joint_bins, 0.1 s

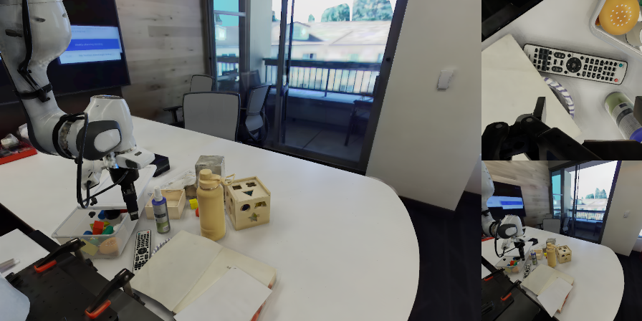R joints -5 12 11 -159 -5 172 42, 371 61 188, 0 3 -100, 53 85 3, 87. Camera 4 -539 653, 77 46 -43, 51 -86 -1

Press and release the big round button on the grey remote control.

128 128 128 128 128 128 128 254
